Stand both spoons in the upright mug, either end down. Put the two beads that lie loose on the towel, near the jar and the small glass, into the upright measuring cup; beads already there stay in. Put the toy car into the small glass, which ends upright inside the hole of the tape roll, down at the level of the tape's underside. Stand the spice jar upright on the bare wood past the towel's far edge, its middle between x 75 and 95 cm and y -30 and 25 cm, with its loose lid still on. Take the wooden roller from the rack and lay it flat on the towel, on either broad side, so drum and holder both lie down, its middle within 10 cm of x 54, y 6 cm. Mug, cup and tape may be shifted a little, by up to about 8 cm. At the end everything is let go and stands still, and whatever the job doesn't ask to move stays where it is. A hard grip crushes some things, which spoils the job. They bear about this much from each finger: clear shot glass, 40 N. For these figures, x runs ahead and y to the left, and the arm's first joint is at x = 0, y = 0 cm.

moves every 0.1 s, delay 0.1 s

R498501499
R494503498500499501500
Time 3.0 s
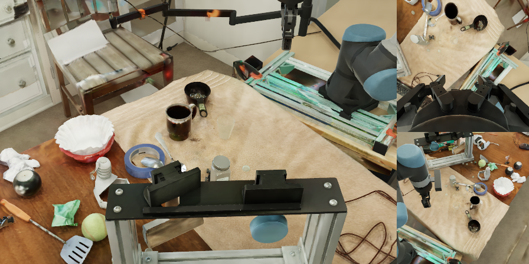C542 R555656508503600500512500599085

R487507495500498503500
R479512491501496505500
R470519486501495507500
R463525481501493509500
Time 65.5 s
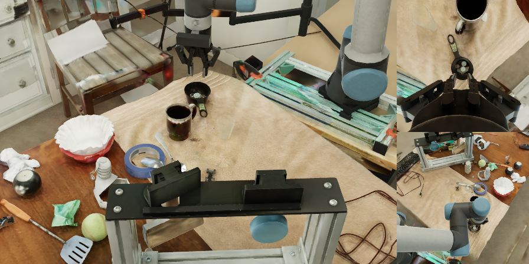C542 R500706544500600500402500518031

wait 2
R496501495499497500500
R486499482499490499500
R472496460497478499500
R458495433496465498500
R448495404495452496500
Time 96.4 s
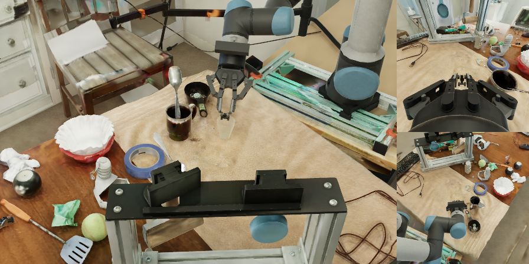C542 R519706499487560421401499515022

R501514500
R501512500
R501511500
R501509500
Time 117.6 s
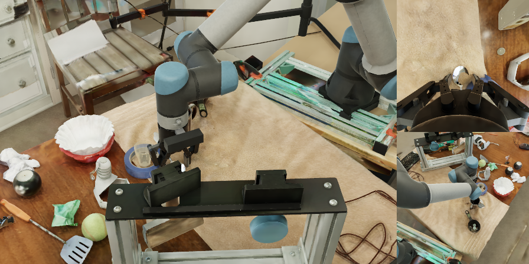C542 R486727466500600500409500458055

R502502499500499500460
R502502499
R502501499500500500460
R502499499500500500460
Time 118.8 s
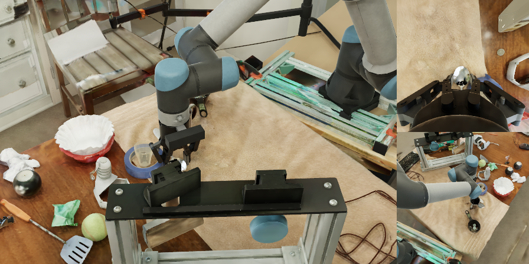C542 R487724466502600501410502457042

R498477498
R498482498
R498485498
R498487498
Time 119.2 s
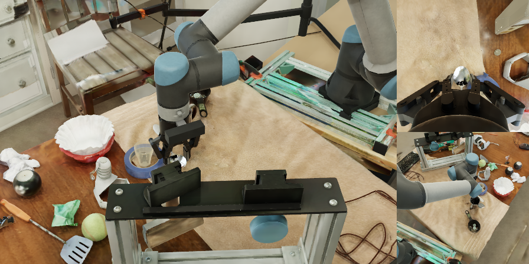C542 R487720466501600501410501457042

R498491499
R499495499
hold
hold
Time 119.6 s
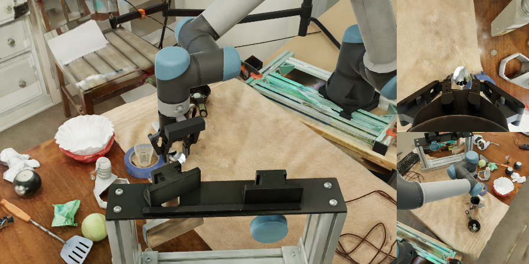C542 R486717465500600500410500457042

R500503500
R500504500
R500503501
R500503501
R500503501
R500503501
R500503501
R501503501
R501503501500499499490
R500502503501497497490
R500500506501494495490
R499498510502491492490
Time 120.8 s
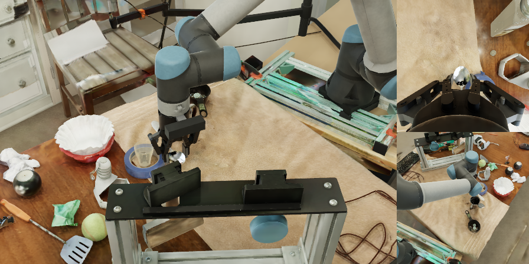C542 R486717466501600500410501456042

R499494514503487489490
R499490518503483486490
R500486522502479482490
R502481526501476479490
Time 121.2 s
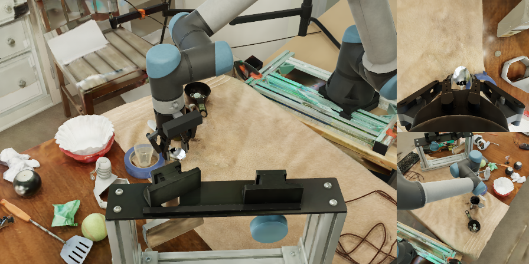C542 R486715469510599503417510446042

R504475529500474477490
R507470532498472474490
R509464534496471472490
R512458536494470471490
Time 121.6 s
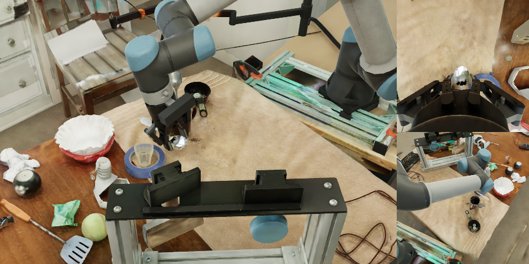C542 R487710475525596507431523431042

R515452537491470469490
R518447537488471469490
R520442537485472468490
R522438536483474468490
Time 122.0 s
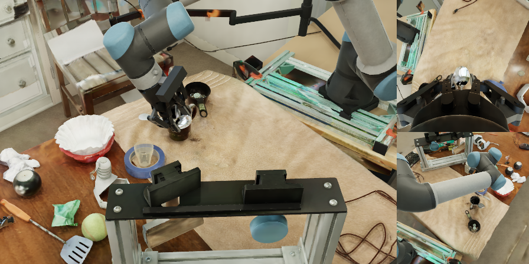C542 R491699483547588510458532415042

R523435535481475469490
R523434533480478470490
R523434531480480471490
R522436528480483473490
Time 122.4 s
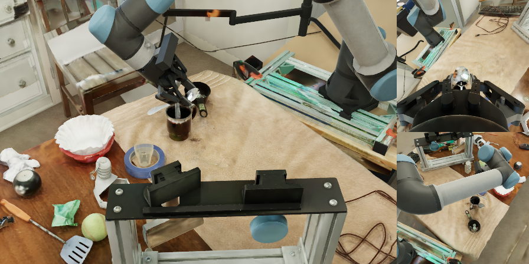C542 R496684492566575510485526405042

R521440525480485476490
R518446522482488479490
R516453518484490482490
R513461515487493485490
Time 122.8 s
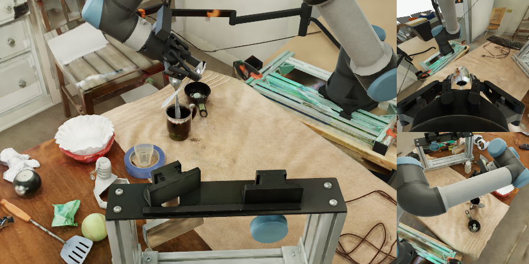C542 R501670498579561508502511401042

R509472510490495489490
R506482507493497493490
R503490504496499496490
R501495502
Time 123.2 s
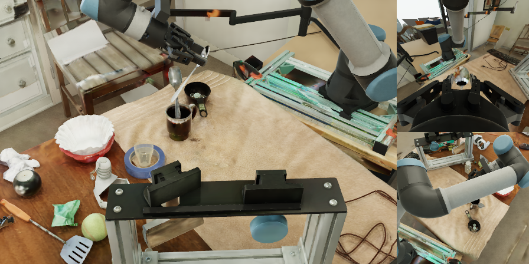C542 R504662500584554507508501400042

R500498502
hold
hold
hold
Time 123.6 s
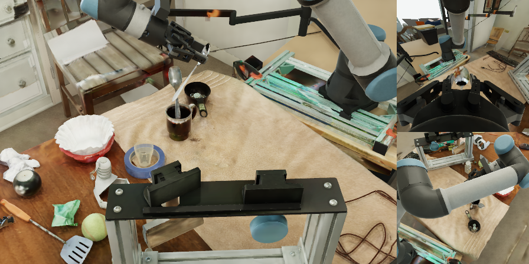C542 R504661501585553507508500400042

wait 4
R498506499500500499490
R496511499501500498490
R495516499501500496490
R493520499501500495490
R493522499500500495490
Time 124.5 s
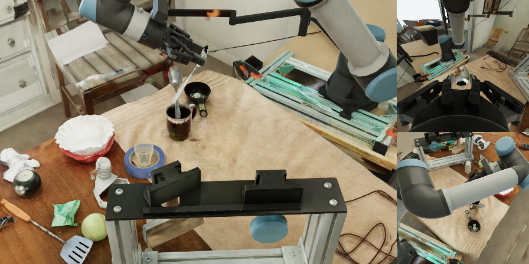C542 R503663501586551507508500400042

R494518499500500496490
R494518499500500496490
R494518499500500495490
R494520499500499495490
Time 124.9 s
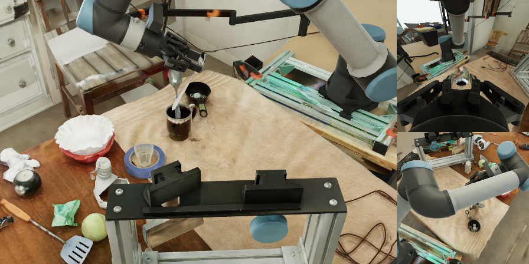C542 R502668501587548507508500400042

R493521499500499494490
R493522500500499494490
R494518500500500495490
R496518500500500497490
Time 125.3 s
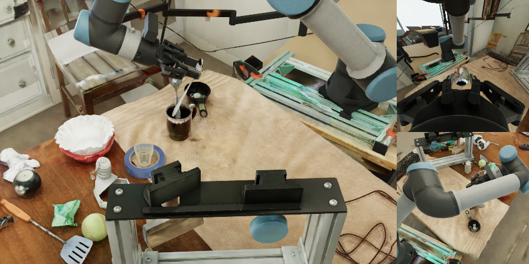C542 R500674500590544507508500400042

R497519500
R497521500500500498490
R498523500
R498525500
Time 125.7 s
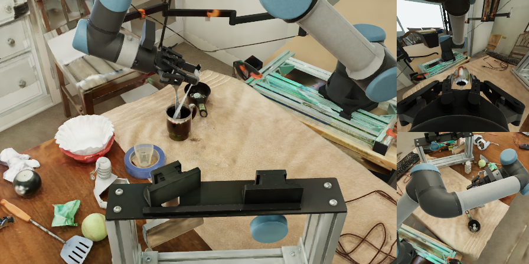C542 R499677500590542507508500400042

R498525500
R498524500
R499520500
R499516500
